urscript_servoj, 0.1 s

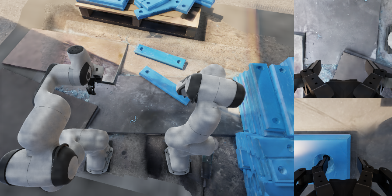R joints -13 11 -3 -151 2 162 -25, 408 -394 38, 0 0 -100, -61 -79 0, 58. L joints -1 -41 0 -153 1 111 46, 329 274 311, 0 1 -100, -100 3 0, 85. Camera -172 -43 1160, 45 -1 -89, 1 -100 2
servoj([-0.2231, 0.1921, -0.0517, -2.6409, 0.0293, 2.8327, -0.4325]) # right
rq_move(82) # right
servoj([-0.0157, -0.7134, 0.0082, -2.6627, 0.0156, 1.9442, 0.7959]) # left
rq_move(0) # left

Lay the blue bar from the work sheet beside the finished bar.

servoj([-0.2231, 0.2201, -0.0479, -2.6350, 0.0350, 2.8542, -0.4347]) # right
rq_move(93) # right
